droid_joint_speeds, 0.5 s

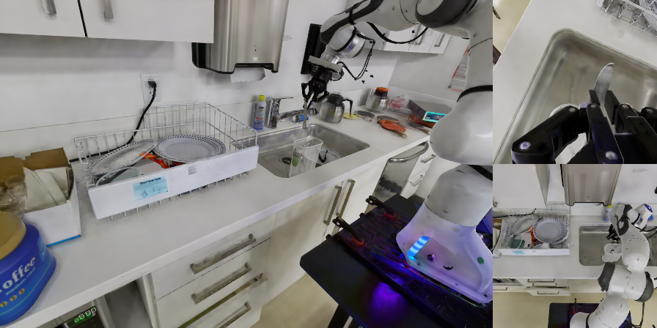R joints -35 29 14 -89 21 101 37, 608 -150 392, -6 51 -86, 93 34 14, 15. Camera -38 701 669, 66 -56 -50, -60 -79 9

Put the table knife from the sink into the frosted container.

[-0.11, 0.19, -0.05, 0.12, 0.25, -0.18, 0.33, 1.00]
